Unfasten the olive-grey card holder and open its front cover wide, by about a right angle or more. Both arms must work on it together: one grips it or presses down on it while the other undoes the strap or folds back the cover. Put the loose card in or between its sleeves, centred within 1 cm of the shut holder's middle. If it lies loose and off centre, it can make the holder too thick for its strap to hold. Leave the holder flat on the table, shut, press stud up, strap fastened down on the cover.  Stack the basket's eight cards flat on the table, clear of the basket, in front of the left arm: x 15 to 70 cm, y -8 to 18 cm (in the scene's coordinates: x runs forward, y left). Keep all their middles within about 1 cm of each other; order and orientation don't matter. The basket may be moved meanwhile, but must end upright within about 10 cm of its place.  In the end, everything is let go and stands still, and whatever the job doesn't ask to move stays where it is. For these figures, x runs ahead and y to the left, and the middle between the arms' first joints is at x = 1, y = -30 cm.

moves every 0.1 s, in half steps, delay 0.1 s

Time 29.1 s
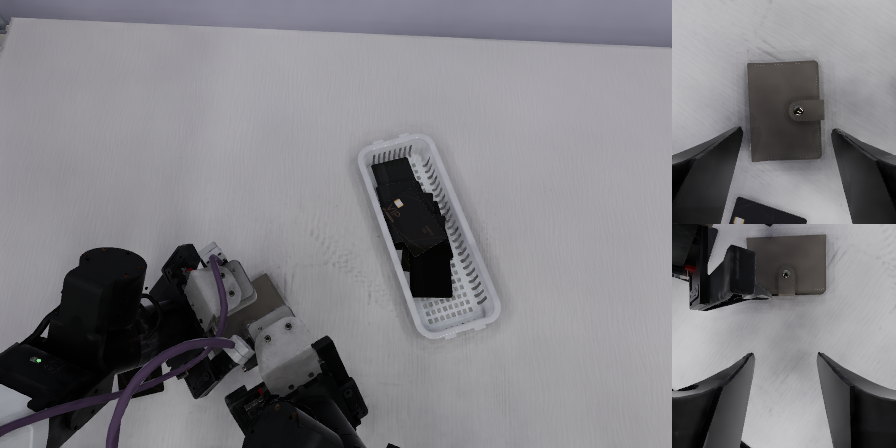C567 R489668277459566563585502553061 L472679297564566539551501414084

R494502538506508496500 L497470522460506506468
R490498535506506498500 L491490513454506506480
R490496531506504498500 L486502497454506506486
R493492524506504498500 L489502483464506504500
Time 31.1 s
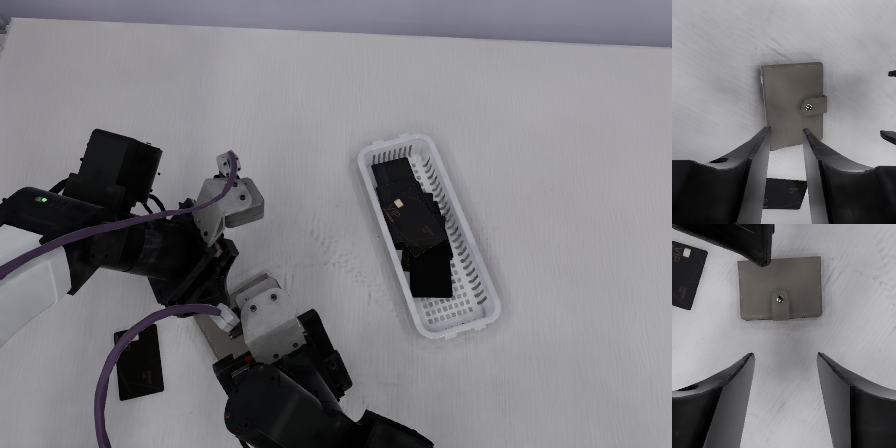C567 R486671284461565566586501550061 L470673305560579509548473416030

R506502500
R506504498
R504504496
R502502496
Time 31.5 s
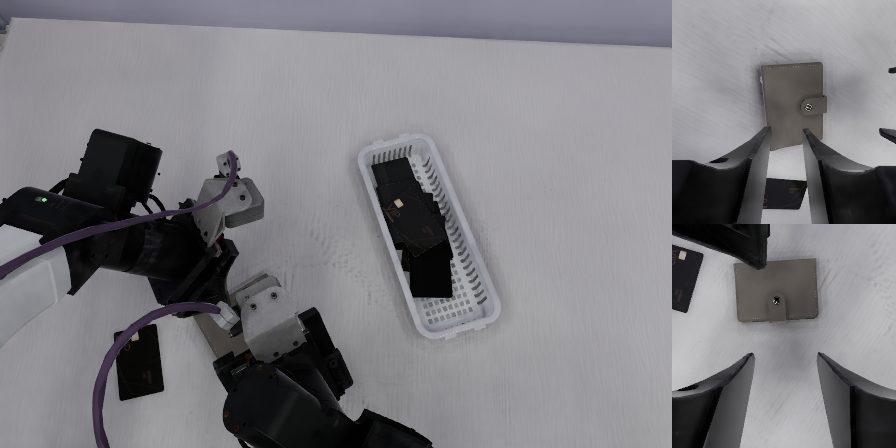C567 R486671285462565566587500550061 L470673305560579509548473416030

hold
hold
hold
hold
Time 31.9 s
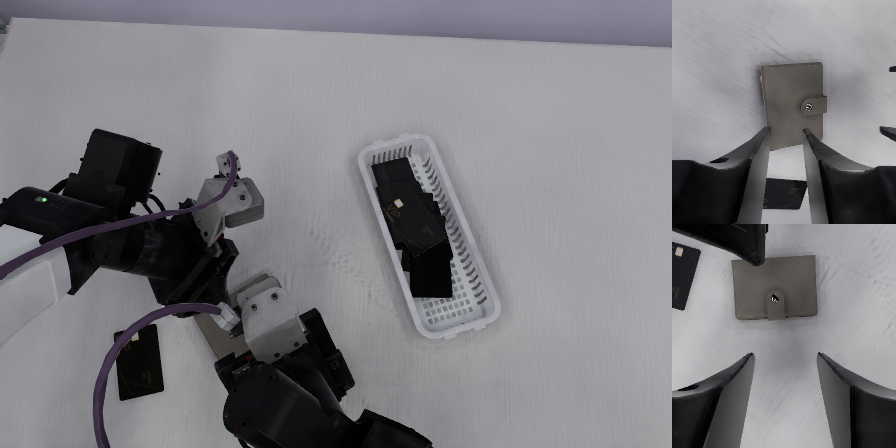C567 R487671285463565566587499550061 L470673305560579509548473416030

R494502504 L504506502492498492492
R488504509500498502500 L510514501481496485492
R487506513500498502495 L516520499471494477487
R485508517500498502495 L518522495465492474492
R483506519502496504494 L521516489462492470488
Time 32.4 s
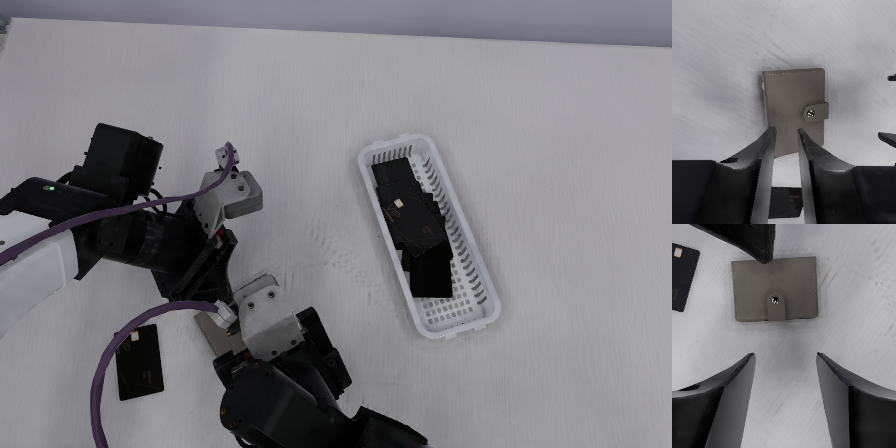C567 R486672285464566566587498549058 L472676307564577504548464420019

R479504519502496506500 L523512485460492468493
R475502519502494508500 L523510483460492468486
R471502520502494508500 L523510483458492468491
R469500520502494508495 L519504483469494476500
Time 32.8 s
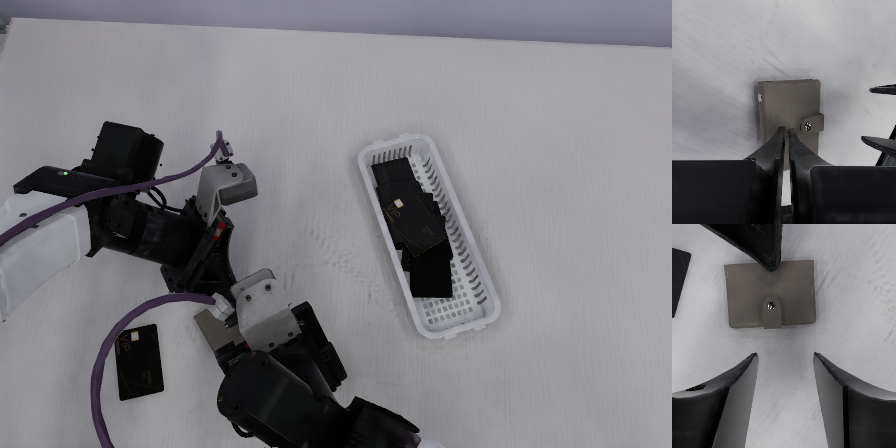C567 R486674288465566566587497549054 L474680307573568495545446429002

R469500518502494508495 L513498483479498483500
R471500518503494510495 L509492484487498489500
R471502518501492510500 L505494486491500490500
R471502520501492510500 L503500488492500494500
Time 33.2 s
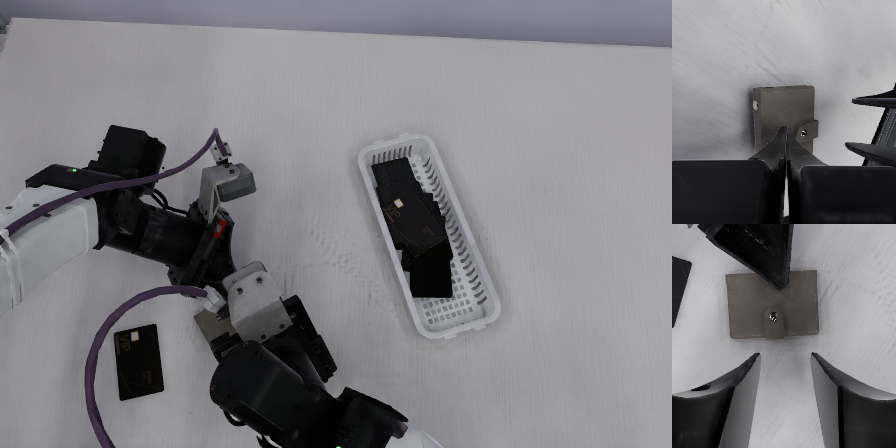C567 R484675290464565567587497550048 L476681306578562491543437435000

R469502520501492510500 L501506488492500494500
R469500518503492510495 L501512488494500496500
R469500516502492508495 L501514490494500496500
R469500516502492508494 L497514490
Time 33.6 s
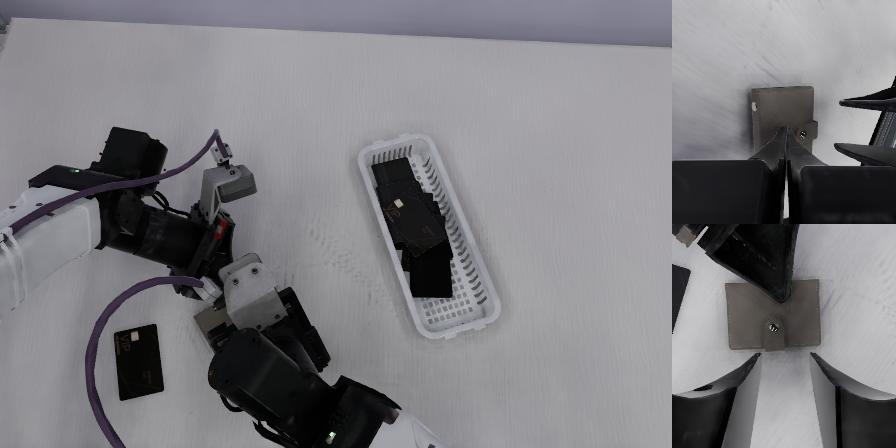C567 R482677293463565566586497550045 L476682306578561490542436436000

R469500518502494508500 L495518488494500500500
R471500518503494510500 L495518486
R471502520503494510500 L493520486496500502500
R471502518503492510495 L493518486
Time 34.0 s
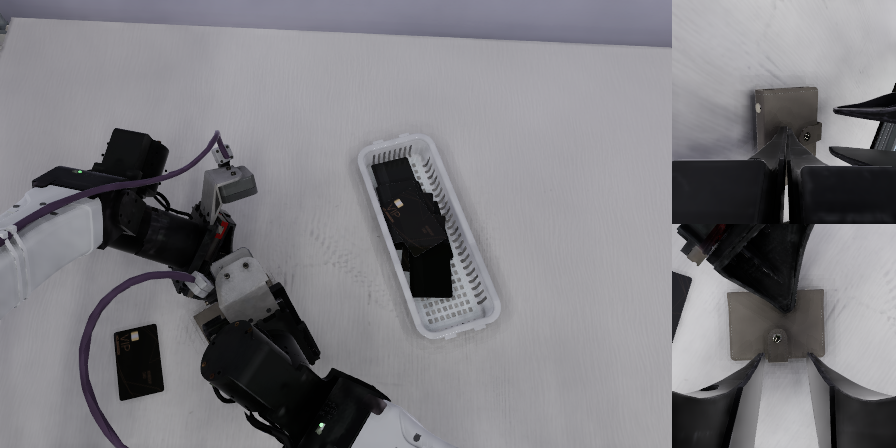C567 R480678295463565567586497551041 L476683306578561490542436436000

R469500520503492510495 L493518486
R473496513500492508500 L487530485496500508500
R476494509500494508500 L479544483495500514500
R480492505500494508500 L473552481495500518500
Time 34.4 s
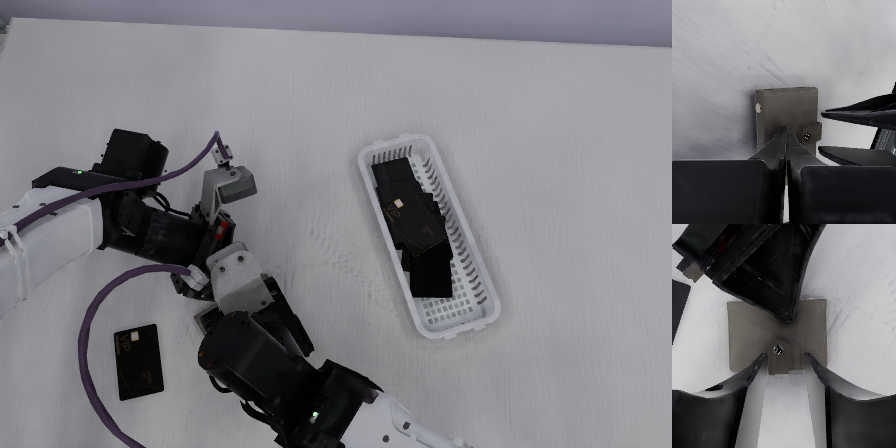C567 R478679297462564567585497552036 L476683306579561490542436436000

R486496501500494508500 L469560480495502522500
R486498501500494508500 L467566480495502524500
R486498501500494508500 L467564480495502524500
R490498501500496506500 L465570478495502526500
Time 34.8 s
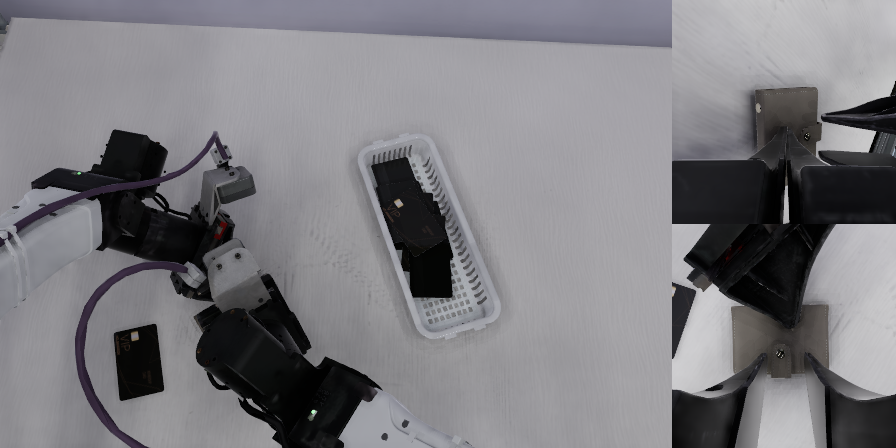C567 R477678298460563566585498553036 L476683306579560491542435436000

R494502498 L461574478495502528500
R498504498 L459580476496502532500
R502506498 L457584476494502534500
R504508498 L455588476494502536500
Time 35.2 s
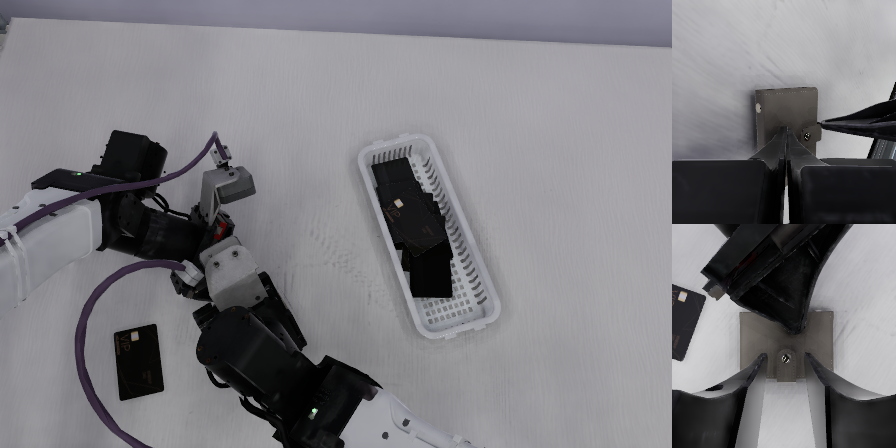C567 R475677298457562566584500554036 L476684306579560491542435436000

R506508498 L455588476494502536500
R506508498 L455588476494502536500
R506508498 L455588476494502536500
R506506498 L455588476494502536500
R506506496 L455588476494502536500
R504506498 L455588476494502536500
R504504498 L455588476494502536500
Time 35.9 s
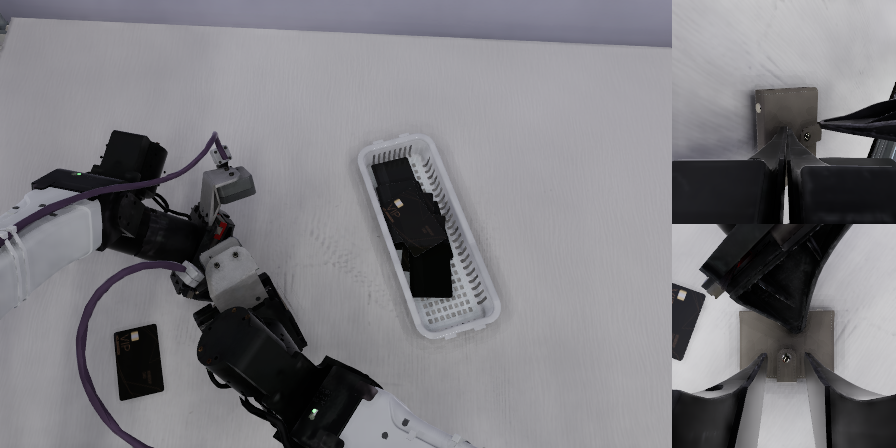C567 R476678298457562566584500554036 L476684306579560491542435436000

L455588476494502536500
L455588476494502536500
L455588476494502536500
L455588476494502536500
R500506502 L453590474494502536504
R498514502 L451592473494504538500
R498522504 L451596473494504538500
R498526506 L448598471492504540500
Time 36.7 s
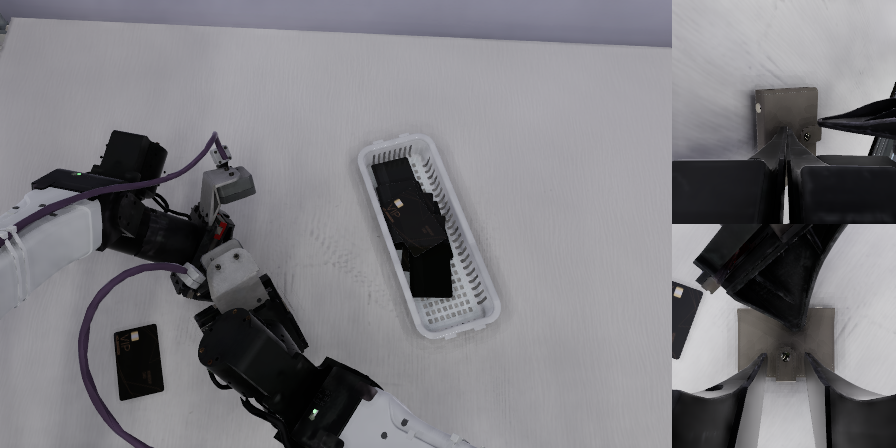C567 R476679298458563566584500554036 L476684306579560491542435436000

R498518504 L448598471492504540500
R498512504 L446600469492504540500
R498508504500500502500 L446600469492504542500
R498510502 L446602469492504542500
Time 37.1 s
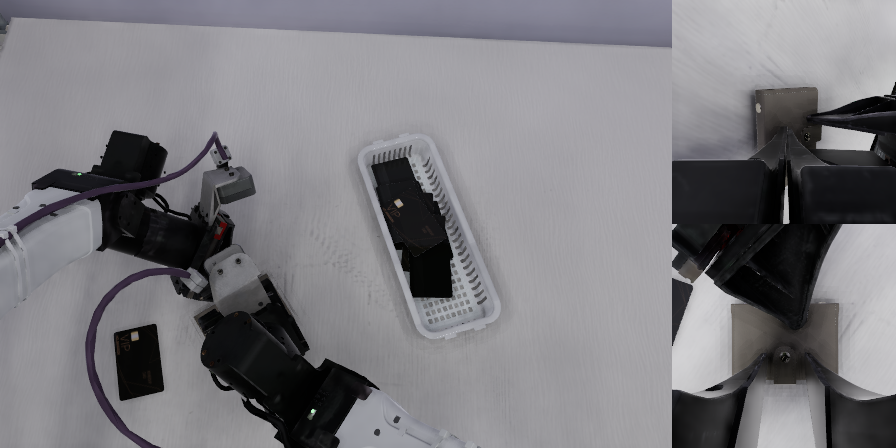C567 R476683298458563565584500554036 L476684306579560491542435436000

R502516502500500498500 L446602469492504542500
R502522500 L444602469492504542500
R504526498498500496500 L444602469492504542500
R506526498 L446602469492504542500
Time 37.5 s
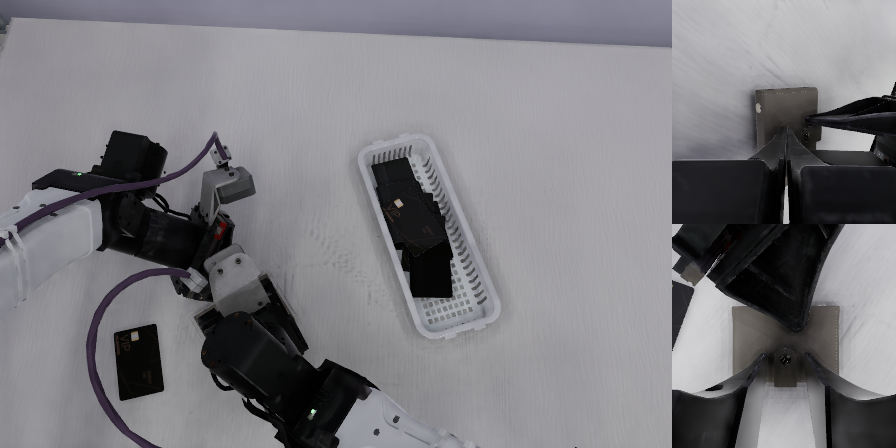C567 R476683298458562566584500554036 L476684306579560491542435436000

R506526496496500496500 L446602469492504542500
R508526496496500496500 L446602467492504542500
R506524496496500496500 L444602469492504542500
R508526496496500494494 L444602469492504542500
R508524496496500494494 L446602469492504542500
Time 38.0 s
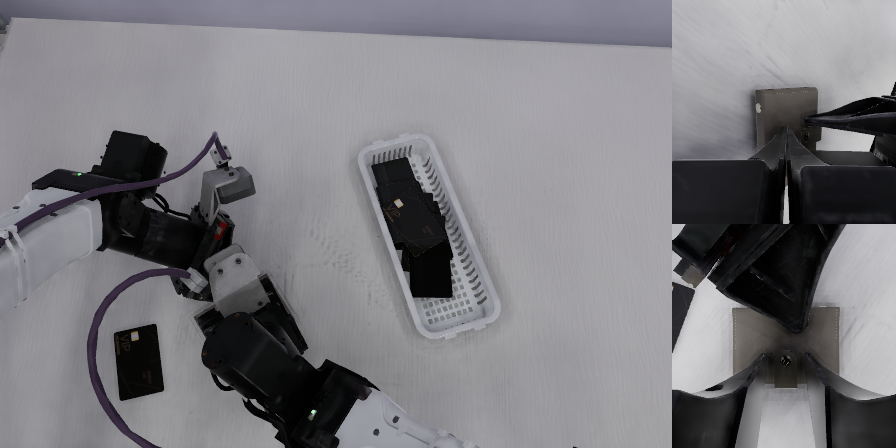C567 R476683298458562566584500554036 L476684306579560491542435436000

R506524494496500496487 L446602469492504542500
R506524494494500496490 L446602467492504542500
R506524492494500496492 L444602469492504542500
R507524490494498494500 L444602469492504542500
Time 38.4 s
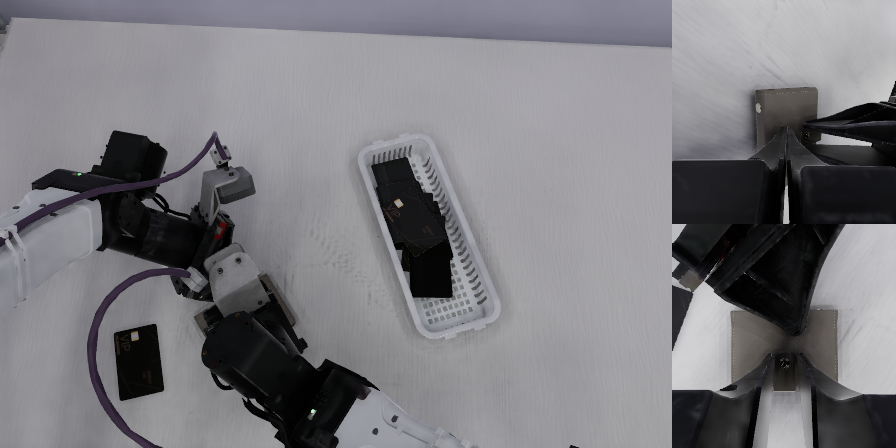C567 R475683299458561567584499554023 L476684306579560491542435436000

R508524492494498494500 L444602469492504542500
R508524492494500494500 L446602467492504542500
R508524492494500494494 L446602469492504542500
R510524491494500494494 L446602469492504542500
R507524490494498494494 L446602469492504542500
R510524491494500494488 L446602467492504542500
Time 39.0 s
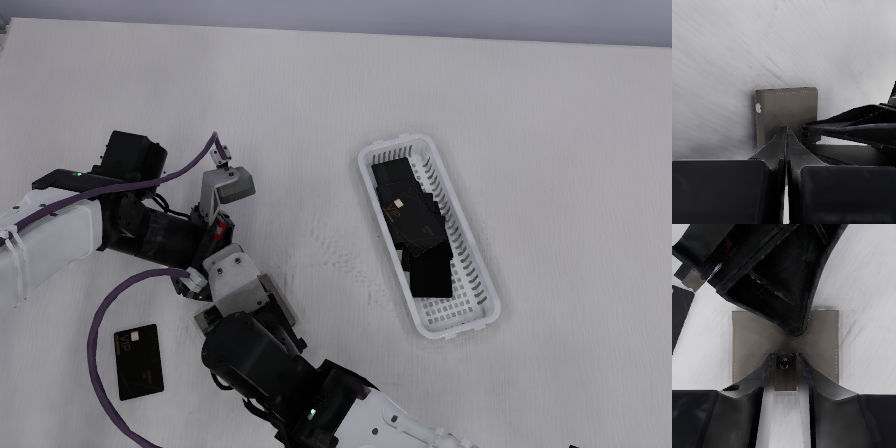C567 R475683299457561567584500554020 L476684306579560491542435436000

R510524491494500494494 L446602469492504542500
R510524491494500494494 L444602469492504542500
R510524491494500494494 L444602469492504542500
R510524491494500494504 L446602469492504542500
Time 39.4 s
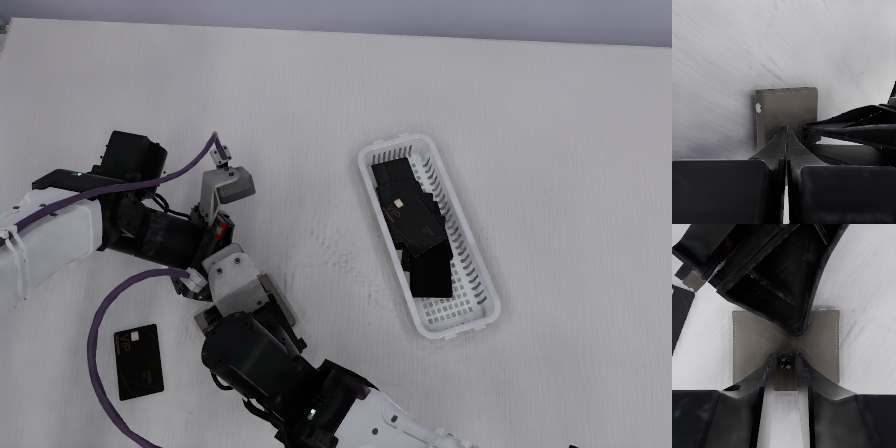C567 R475683299457561567584500554020 L476684306579560491542435436000

R510524491494500494500 L446602469492504542500
R510524491494500494500 L446602467492504542500
R510524491494500494500 L446602469492504542500
R510524491494500494500 L444602469492504542500
R510524491494500494500 L444602469492504542500
R510524491494500494500 L446602469492504542500
R510524491494500494500 L446602467492504542500
R510524491494500494500 L446602467492504542500
R506504496496500496500 L446602469492504542500
R500486500500500500500 L446602469492504542500
R498476504502500502500 L444602469492504542500
R496466506506500504500 L444602469492504542500
R495456510510500507500 L446602469492504542500
R493446512517500511500 L446602467492504542500
R493438514521500515500 L446602467492504542500
R491428515525502517500 L444602469492504542500
R491426515527502519500 L444602469492504542500
R493424512531502518500 L446602469492504542500
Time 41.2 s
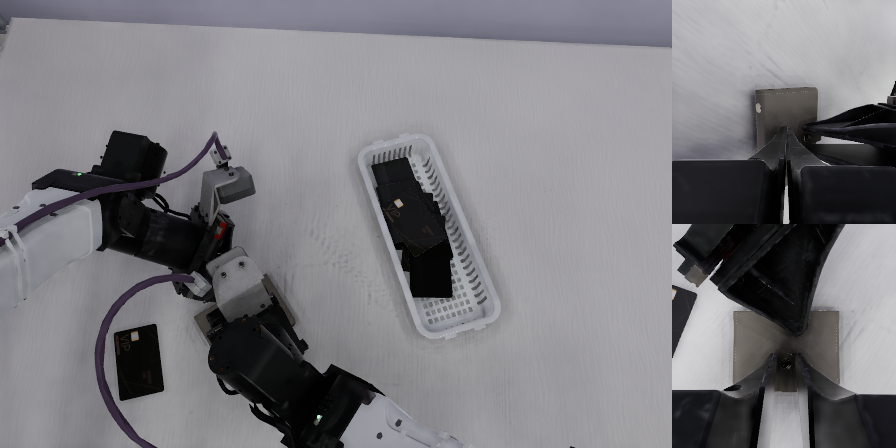C567 R475683299455558568584501555020 L476684306579560491542435436000

R496428508537504522500 L446602467492504542500
R502430506541504524500 L446602469492504542500
R506434502543506526500 L444602469492504542500
R510440495543506524500 L444602469492504542500
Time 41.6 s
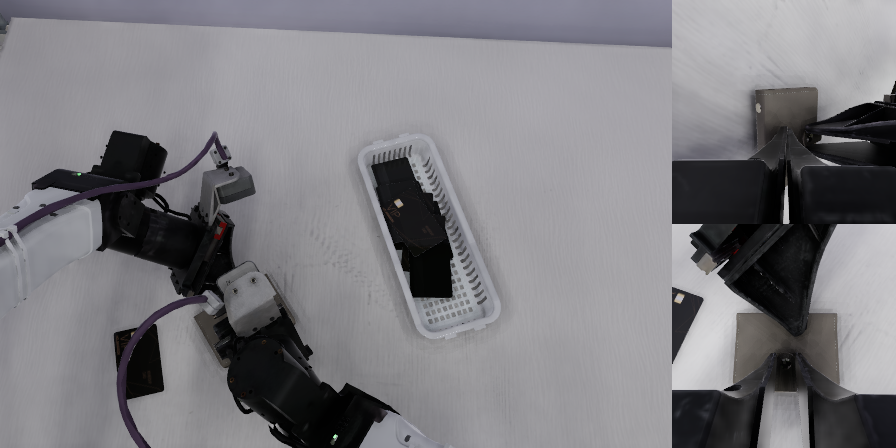C567 R476681298451546573583501555020 L476684306579560491542435436000

R512448491539506522500 L446602467492504542500
R513458487537506520500 L444602469494504544500
R510462491529508515500 L442602471496506544500
R508468496520508509500 L442602471496504544500
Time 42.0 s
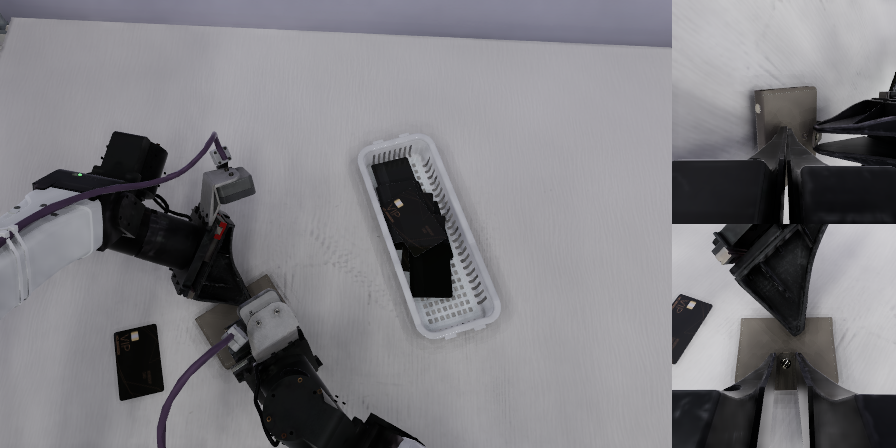C567 R477679296446529579583502556020 L476684306580559490541434437000

R504470500512508503514 L442602471494504544500
R504474500508508502500 L442602471494506544500
R502474502508506502500 L442602471494506544500
R496470500508504504491 L442602471494506544500
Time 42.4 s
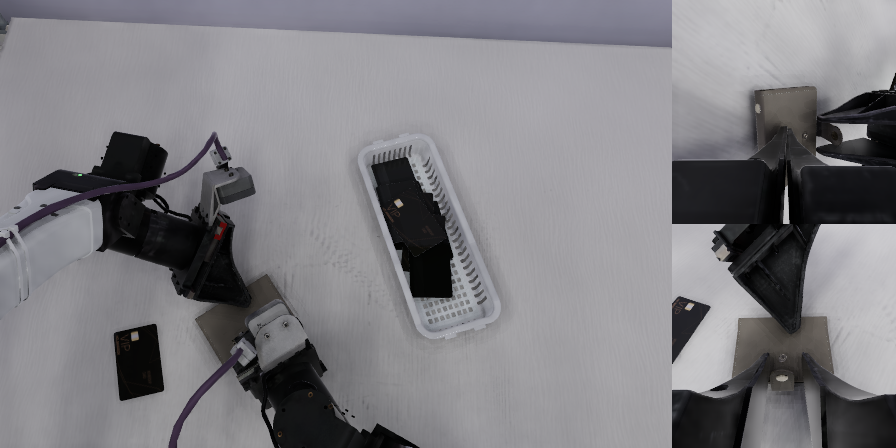C567 R478679296447526581584500554032 L476684306580559490541434437000

R492472498506502506494 L442602471496506546500
R492472498504500506493 L442602471496506546500
R494472504504500508500 L442602471494506546500
R494474504504500508500 L442602471496504546500
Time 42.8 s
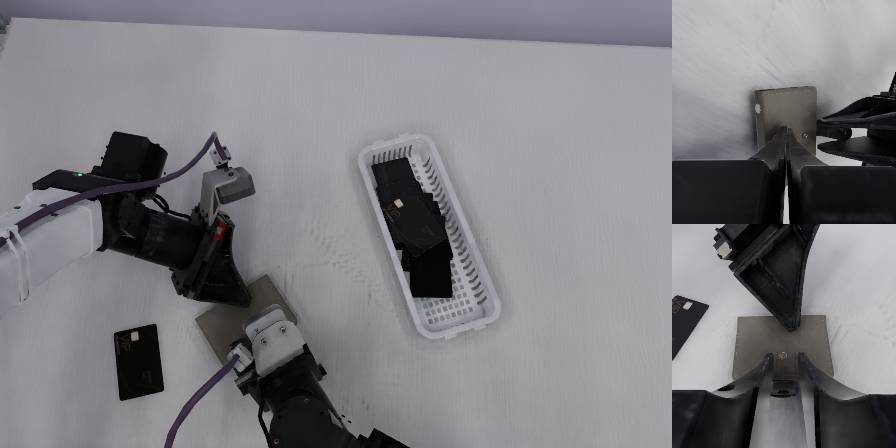C567 R478679295449525582585498553025 L476684306580559490541434437000

R494474504504500508500 L442602471496504546500
R496480504502500506500 L442602471496504546500
R496486502 L440602471496504546500
R498494500500500502516 L440602471496504546500
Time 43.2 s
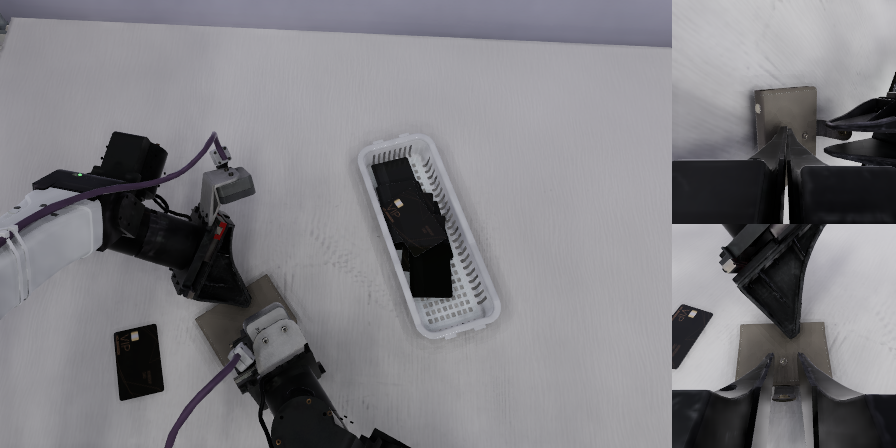C567 R478676296448522583585500553024 L476684306580559490541434437000

R498500500500500500516 L440602471496504546500
R498504500500500500512 L440602471496504546500
L440602471496504546500
L440602471496504546500
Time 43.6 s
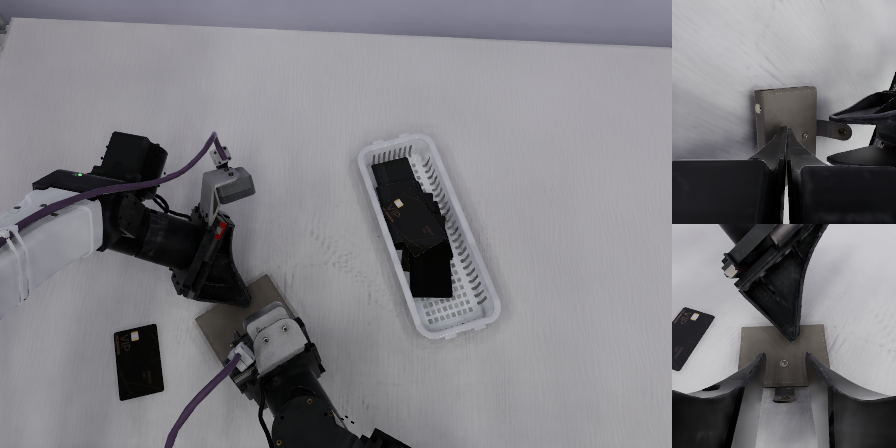C567 R478675296448522583585500553039 L476684306580559490541434437000

L442602471496504546500
R502496494502496492500 L442602471496504546500
R505488490505492484500 L440602471496504544500
R507484484509490476500 L441602473496504546500
R507484478510488469500 L441602473496504546500
